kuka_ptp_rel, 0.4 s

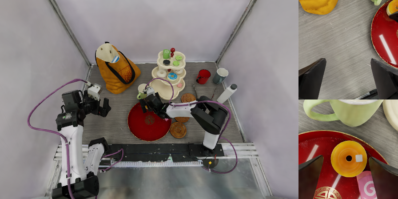R joints 54 107 55 13 22 17, 308 36 49, 71 37 -59, 45 -89 -1, 82. L joints 15 44 51 -52 30 27, 217 289 220, 72 -32 -61, -42 -91 -1, 82. Camera -116 16 854, 50 2 -87, -1 -100 -2

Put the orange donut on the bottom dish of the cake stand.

R: PTP_REL {A1 0.02, A2 0.05, A3 -0.07, A4 -0.02, A5 0.02, A6 0.03}
R: GRIP(83.2)
L: GRIP(83.5)
